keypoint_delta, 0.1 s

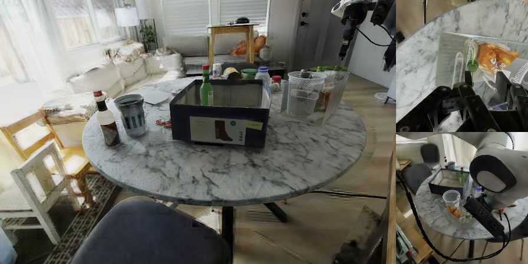R 537 147 820, -30 85 -43, -48 -52 -70, 36. Camera 339, -3 49 87, 100 6 0

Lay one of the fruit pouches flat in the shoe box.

R499501509504504503499499497
